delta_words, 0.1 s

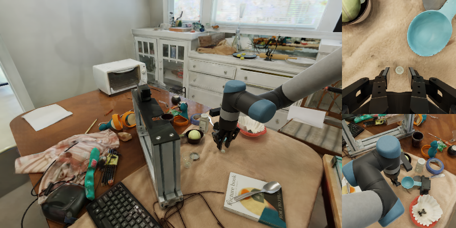R 233 539 616, -1 100 1, 93 1 36, 33. Camera 579, -1 51 86, 100 2 0

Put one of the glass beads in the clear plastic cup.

R right 2 down 17 near 3 tipnear 1 close 1
